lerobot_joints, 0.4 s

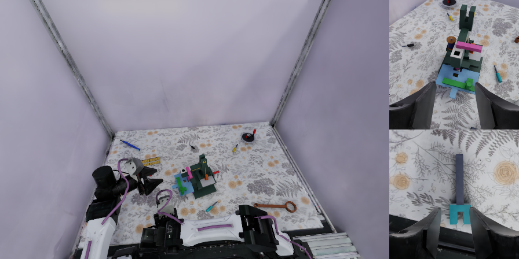R joints 84 125 101 -47 41 66, 131 163 66, 67 18 -72, 22 -97 -4, 38. L joints 5 52 43 -9 64 16, 262 185 262, 51 -85 -14, -86 -51 1, 51. Camera -95 53 879, 70 -5 -72, -9 -100 -2
{"right_j1.pos": 84.1, "right_j2.pos": 125.0, "right_j3.pos": 100.7, "right_j4.pos": -47.1, "right_j5.pos": 40.7, "right_j6.pos": 65.7, "right_grip.pos": 44, "left_j1.pos": 5.4, "left_j2.pos": 52.1, "left_j3.pos": 43.1, "left_j4.pos": -9.3, "left_j5.pos": 64.1, "left_j6.pos": 15.5, "left_grip.pos": 58}

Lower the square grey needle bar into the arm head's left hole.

{"right_j1.pos": 84.2, "right_j2.pos": 125.5, "right_j3.pos": 100.4, "right_j4.pos": -48.1, "right_j5.pos": 41.4, "right_j6.pos": 65.6, "right_grip.pos": 42, "left_j1.pos": 5.4, "left_j2.pos": 52.1, "left_j3.pos": 43.1, "left_j4.pos": -9.3, "left_j5.pos": 64.1, "left_j6.pos": 15.5, "left_grip.pos": 59}
